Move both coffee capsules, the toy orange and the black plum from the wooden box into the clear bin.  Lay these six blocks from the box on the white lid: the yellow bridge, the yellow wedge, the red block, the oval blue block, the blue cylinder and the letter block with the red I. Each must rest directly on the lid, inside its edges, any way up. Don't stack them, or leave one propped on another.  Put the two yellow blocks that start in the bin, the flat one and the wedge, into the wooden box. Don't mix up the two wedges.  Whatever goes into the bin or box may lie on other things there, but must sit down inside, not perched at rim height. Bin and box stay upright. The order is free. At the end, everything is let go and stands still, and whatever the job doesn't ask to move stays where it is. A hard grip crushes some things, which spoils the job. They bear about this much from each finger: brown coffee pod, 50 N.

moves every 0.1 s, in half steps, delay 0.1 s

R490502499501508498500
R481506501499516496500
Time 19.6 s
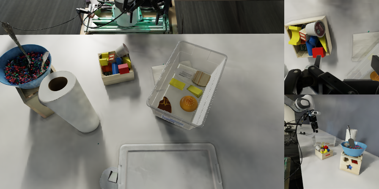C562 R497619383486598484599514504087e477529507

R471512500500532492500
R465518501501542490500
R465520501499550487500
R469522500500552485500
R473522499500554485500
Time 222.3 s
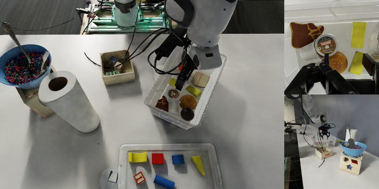C562 R533651341492600495552508585062e480536437

R496496532509498498500
R495496526
R496496522
R497496520502500499500
R497496520
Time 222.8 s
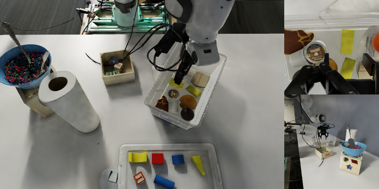C562 R533651347492600500550504586062e480534440

R497496518502500499500
R498496516
R497496510
R497496503
hold
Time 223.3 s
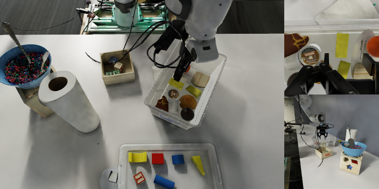C562 R532650351492600501550503587062e480533442

hold
hold
hold
hold
hold
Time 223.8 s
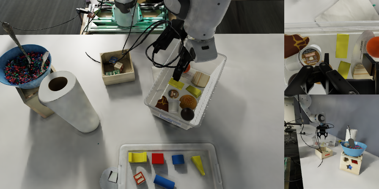C562 R532650351492600501550503586062e480533442

hold
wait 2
R502520499501504498483
R504538501503508497483
R502558501501508496486
R503572497501508496500
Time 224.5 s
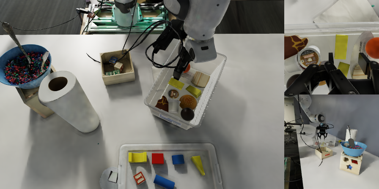C562 R532651352493600502551502586047e480533442

R504566493499506498500
R503562488498506499500
R504554486
R504548485496504501500
R504544485
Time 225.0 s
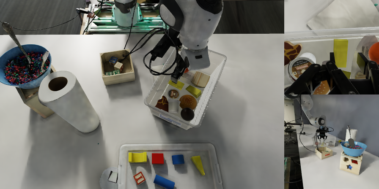C562 R531661353495600505553499585045e479535438

R504540485
R504538486495502503500
R506532487493502502500
R506532487493502502500
R506532487495502503500
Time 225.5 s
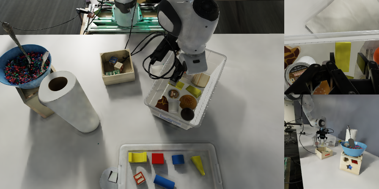C562 R531665352495600504553499585045e479537435

R505530489
R506526487
R508522488
R508518486494502500500
R508516486494502500500
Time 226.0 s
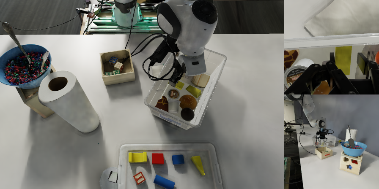C562 R531666353495600505553499585045e479538434

R508516488493502502500
R505516491
R505512495
R503506497
R501500496
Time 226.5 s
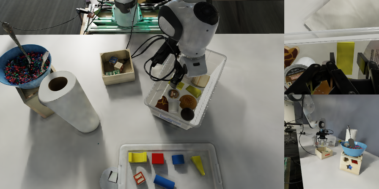C562 R532669352494600502554502584045e480538433

R499496496
R499496496
R499496498
R501496498
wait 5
R499498502502498501460
R499498502502498501460
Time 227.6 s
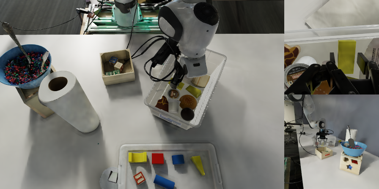C562 R532669351494600502554502584042e480538433

R499498502502498501460
R499500502502498501468
R499500504502498501472
R499500504502498501472
R499500504502498501472
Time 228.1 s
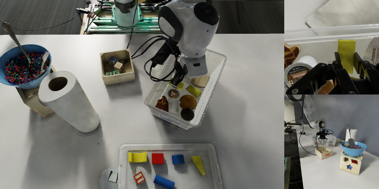C562 R532668351494600502554502584028e480538433

hold
hold
hold
hold
R500484500
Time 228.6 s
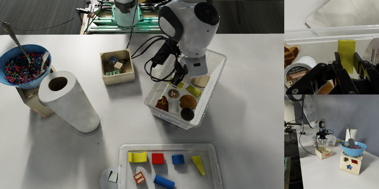C562 R532668351493600502553502585028e480538433

R500468500
R500430500
R498396501
R495364503
R495344505
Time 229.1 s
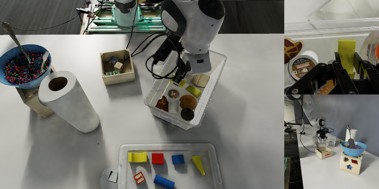C562 R532658350493600503553501585028e480536437

R494354507
R494372509
R494420509
R494462507
R495490505
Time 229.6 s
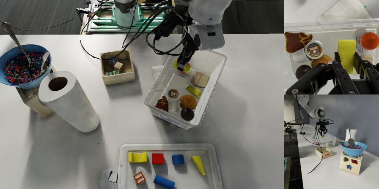C562 R532636351492600501552503585028e481531448

R495504503
R498504501
R498504501
R499504502
R499504502
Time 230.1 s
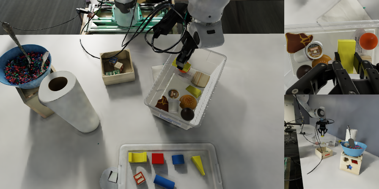C562 R531636351493600502553502585028e480530448

R501504502
hold
hold
hold
hold
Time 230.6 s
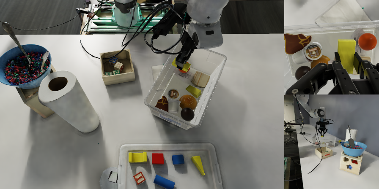C562 R532636351493600503553501585028e480530448

hold
hold
hold
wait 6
R472500505
R445500512498502499490
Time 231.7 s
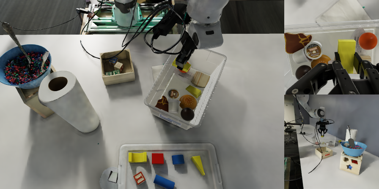C562 R531637351494600502553501585028e480530449

R419502517498504499490
R403500523
R395500528496504499490
R420496526
R422498529
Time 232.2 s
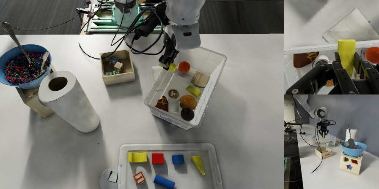C562 R516639353496600503556500583028e479528455

R419500530494502498490
R411504530494502498490
R422502527
R420504526496504499490
R420506526
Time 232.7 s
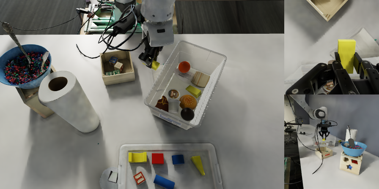C562 R503640356497600501557501582028e478526462

R412508528494504498490
R427506524
R425508525
R423510525496502499490
R416514527497502497490
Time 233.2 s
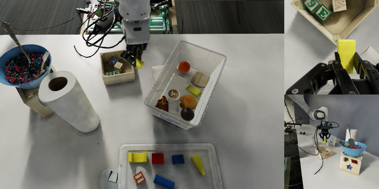C562 R487643360497600499560502580028e477525467

R430512522
R430518522496502499490
R430524521
R432528521496502499490
R446538516
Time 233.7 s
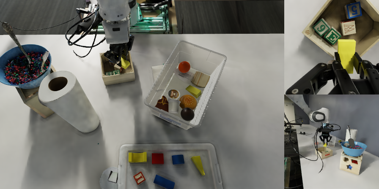C562 R473648363498600497562503579028e476525469

R463544513
R481542507
R493542502
R497540497
R497536495
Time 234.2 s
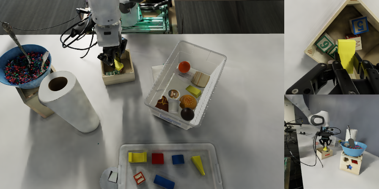C562 R469654366499600496563504578028e475525468

R497532495
R495524495
R495522495
R493520494
R493522496
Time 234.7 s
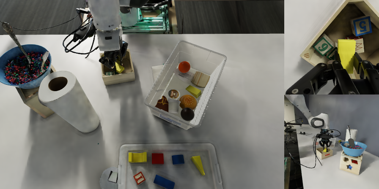C562 R469658365500600496563503578028e474525465

R493522496
R493518496
R493512496
R493508496
R493508496
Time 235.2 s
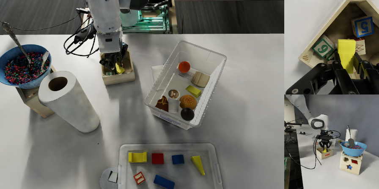C562 R469660365500600496563503578028e473525463

R493508496501498502514
R493508496501498502510
R495508495501498502510
R497506495
R500502494
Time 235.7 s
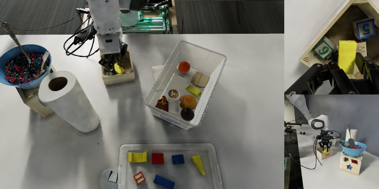C562 R468661366499600496561503579038e473526463

R502498494
R502496494
R501496496
R502496499
hold
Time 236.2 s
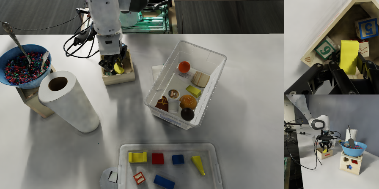C562 R468661364499600496562504579038e473526462

hold
R501500504
R503500505
R501500504
R501500504
R501500504
R501500504
R501500504
R501500502
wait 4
R499474502
R499450502
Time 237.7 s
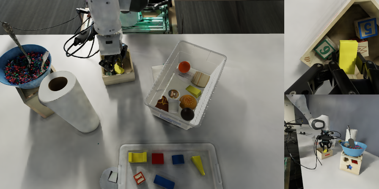C562 R468661365499600497562503579038e473526463

R516430496499502498500
R533416492
R559422487495502495511
R579434484495502495511
R592446481496504493509
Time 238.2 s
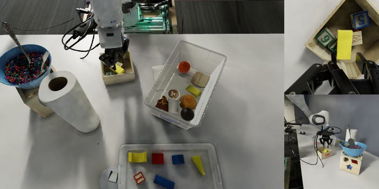C562 R472651363499600497562504579045e475525467

R572464486496504493500
R573470484496504493500
R575474483496506493500
R587470478496506491500
R573476482498504491500
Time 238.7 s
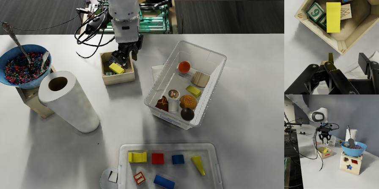C562 R487644359501600493563505577049e477525469

R578478480498504491500
R583482477496506491500
R595484472497506489500
R579490478499504489500
R582494474499504489500
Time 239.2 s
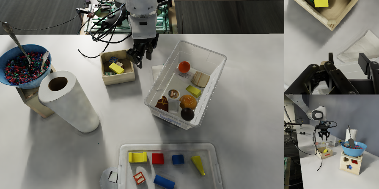C562 R499640357503600491565505576049e478525469

R584496471497506489500
R598496466497506487500
R583496470497506489500
R586500467495506488500
R588504464495506488500
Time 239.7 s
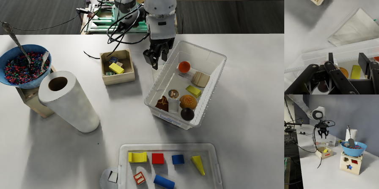C562 R514639353507599490567503574049e479526464

R598506460493506488500
R580506464494504490500
R581514462494502490500
R584518458494502492500
R593522457492504492500
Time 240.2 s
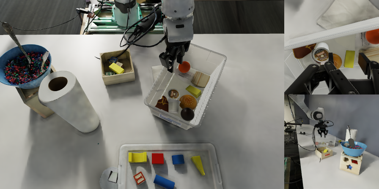C562 R528639350511599488569501572049e480527458

R581520462494502492500
R576524465494502490500
R565526466494502492500
R561526467494502492500
R555526471496502493500
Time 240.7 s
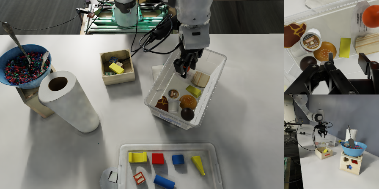C562 R540644346513598486570501571049e481530450

R550520474496502493500
R542518476496500493500
R535516478495500495500
R530514479495500495500
R530514481495500495500
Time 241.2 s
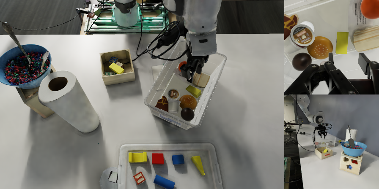C562 R545648344514598486571500571049e481532445

R530512481495500495500
R528512481495500495500
R526508482495500495500
R521504483495500495500
R516502486495500495500
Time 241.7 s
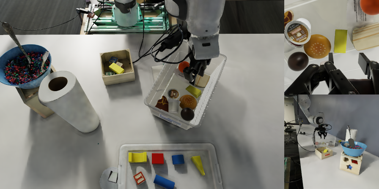C562 R548650344514598486571500571049e482533442

R514500485495500497500
R512498487495500497500
R511498489
R506500493
R503500497
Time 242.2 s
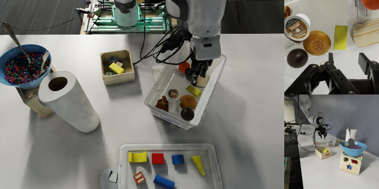C562 R549650342515598484571500571049e482534442

hold
hold
hold
hold
R500518500499504504489
R500536500500506506489
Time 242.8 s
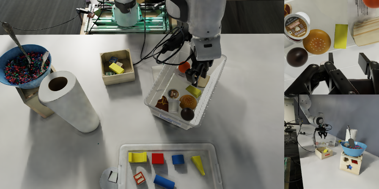C562 R549650342515597484571501570047e482534440

R504554499500506506492
R507562496
R508552494
R507544489
R505534489
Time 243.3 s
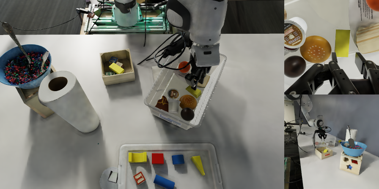C562 R550660342512598484573503569038e483537436

R505528489
R505524491
R506520493
R505520495
R503514495
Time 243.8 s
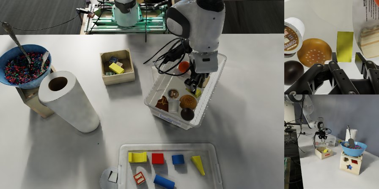C562 R550665341512598484573502569038e484540432

R503514495
R502514494
R502510494
R501508496
R501502496
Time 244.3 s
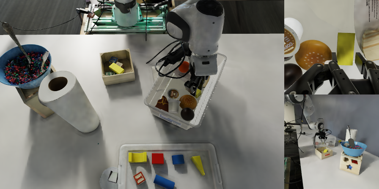C562 R551667340512598484573502569038e485541431

hold
hold
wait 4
R500500500500500500462
R500500500500500500462
R500500500500500500465
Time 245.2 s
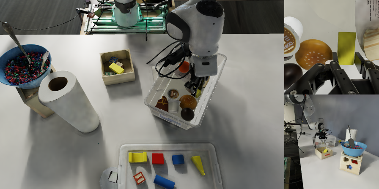C562 R551667340512598484573503569028e485541431

R500500500500500500471
R500500500500500500471
R500500500500500500471
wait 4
R497484503
R495468505
R487432509
R482396514
R478362521
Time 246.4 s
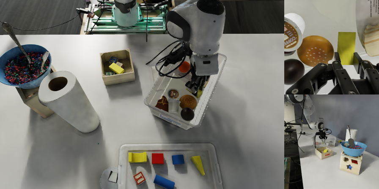C562 R551662338513597482573503568028e484539434

R476342527
R478350527505496503490
R480368528506496502490
R484418527506496502490
R487460525508496502490
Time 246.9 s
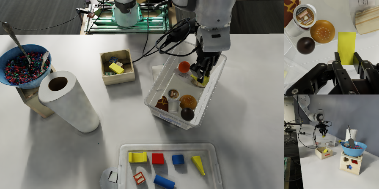C562 R550638338513597480574504567028e483532444

R487490524508494502490
R490502522508494500490
R490502520508496500490
R492502521508496500490
R493502517506496500490
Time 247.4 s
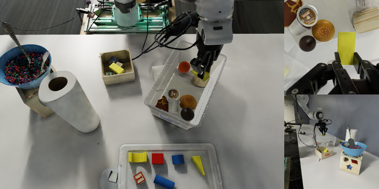C562 R549635340512598482573503568028e482531447

R495498511
R496498507
R497496505
R497496503
R497498503
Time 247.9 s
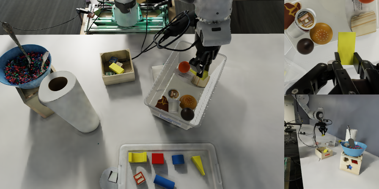C562 R549635341513598484572502569028e482531448

hold
hold
hold
hold
hold
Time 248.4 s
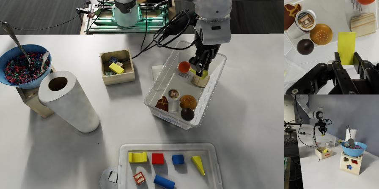C562 R548635342513598484572502569028e482530449

hold
R479496507499498502490
R458494518499496504490
R432492529498490506490
R415490539499488510490
R407488543499486510490
R404490549499484512490
